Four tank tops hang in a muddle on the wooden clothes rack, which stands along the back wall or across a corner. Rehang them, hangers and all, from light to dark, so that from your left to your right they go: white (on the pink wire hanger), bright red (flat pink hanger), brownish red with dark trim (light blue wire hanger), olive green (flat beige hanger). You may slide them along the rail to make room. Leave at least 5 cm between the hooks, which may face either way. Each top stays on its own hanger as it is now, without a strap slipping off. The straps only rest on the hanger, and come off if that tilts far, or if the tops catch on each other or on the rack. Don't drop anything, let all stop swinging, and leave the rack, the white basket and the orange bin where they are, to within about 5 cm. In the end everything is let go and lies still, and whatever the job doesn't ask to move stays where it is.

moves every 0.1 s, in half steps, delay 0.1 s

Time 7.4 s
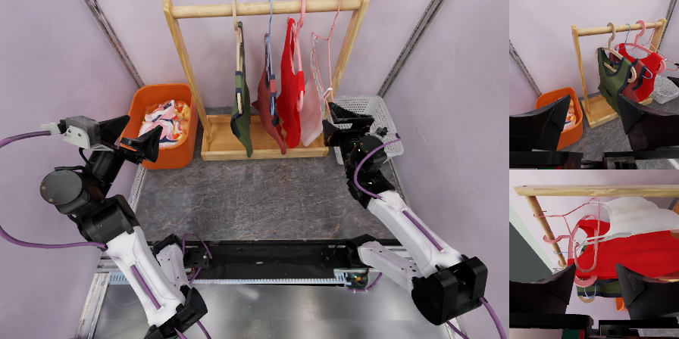C560 R552625374499494600501600506073 L430594340533476591594505467085

R502456517511498503500
R501460515511498503500
R502458517511498503500
R503458519508498502500
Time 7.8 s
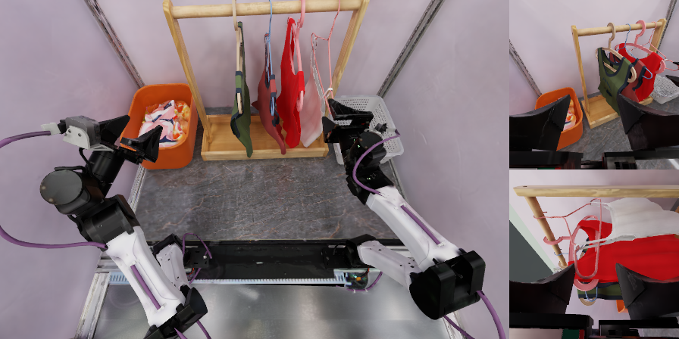C560 R552624376498493600501600507073 L430594340533476591594505467085

R504456520508500502500
R504456516508500502500
R503462510508498502500
R505468504508498502500
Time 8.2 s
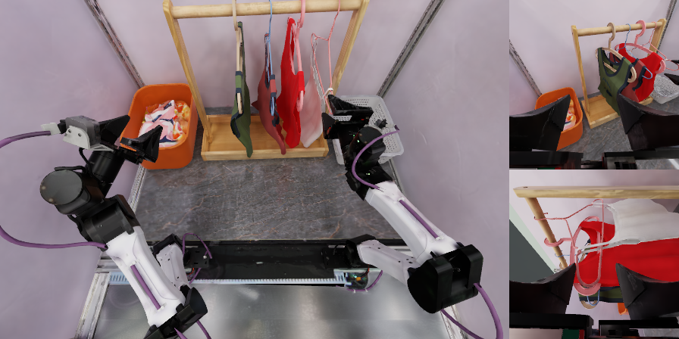C560 R552623379499493600501600507073 L430594340533476591594505467085

R505468504508500502500
R504468503508500502500
R504468503508500502500
R504470503508500502500
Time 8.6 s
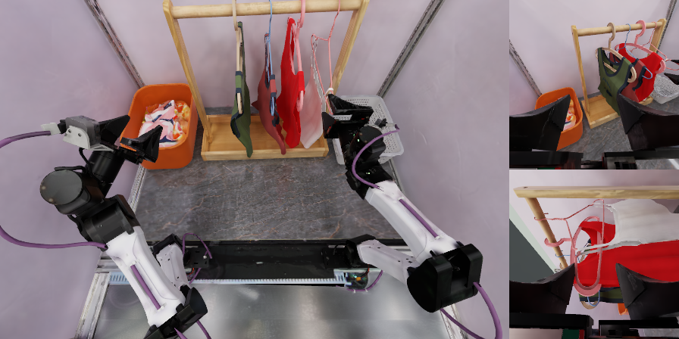C560 R552622379498492600501600508073 L430594340533476591594505467085

R503478501505500502500
R501490502
hold
hold
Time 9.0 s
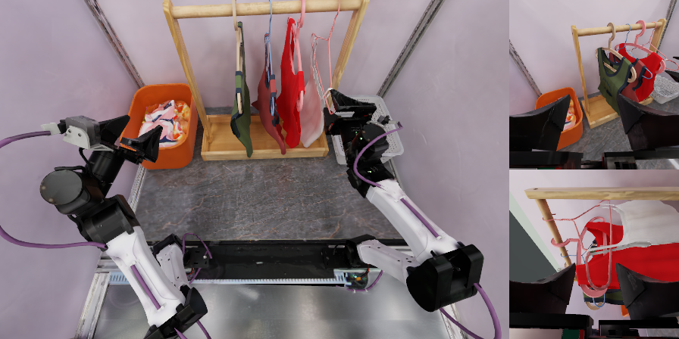C560 R553619379499489599500599511073 L430594340533476591594505467085

hold
hold
hold
hold
